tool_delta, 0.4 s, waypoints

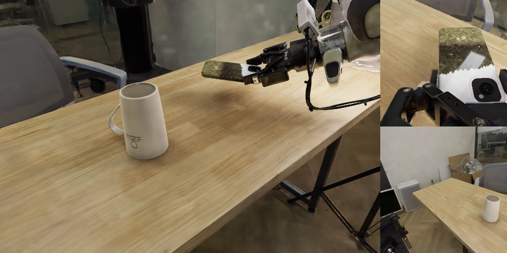R 129 263 626, -87 38 30, 26 -15 95, 76. Camera 332, -3 56 83, 100 5 0

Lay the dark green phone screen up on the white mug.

R569499468507526451459
